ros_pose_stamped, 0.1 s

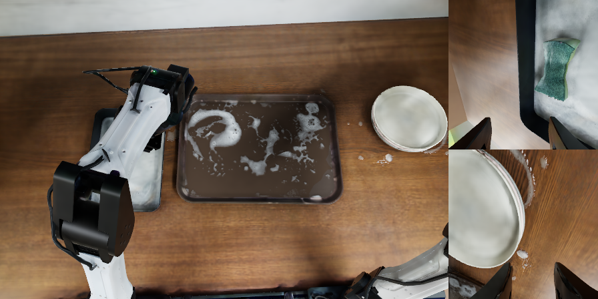R 308 -493 120, 28 12 -95, -92 -25 -30, 31. L 350 245 147, 2 68 -73, -5 -73 -68, 42. Camera 31 25 892, 36 -1 -93, -4 -100 -1
right_pose: {position: {x: 0.3075, y: -0.4933, z: 0.1199}, orientation: {x: -0.788, y: 0.596, z: -0.074, w: 0.134}}
right_gripper: {position: 0.0314}
left_pose: {position: {x: 0.3503, y: 0.2450, z: 0.1470}, orientation: {x: -0.930, y: 0.026, z: -0.003, w: 0.366}}
left_gripper: {position: 0.0417}

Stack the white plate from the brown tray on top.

right_pose: {position: {x: 0.3091, y: -0.4935, z: 0.1351}, orientation: {x: -0.788, y: 0.593, z: -0.092, w: 0.137}}
right_gripper: {position: 0.0319}
left_pose: {position: {x: 0.3466, y: 0.2431, z: 0.1534}, orientation: {x: -0.938, y: 0.034, z: -0.005, w: 0.344}}
left_gripper: {position: 0.0418}
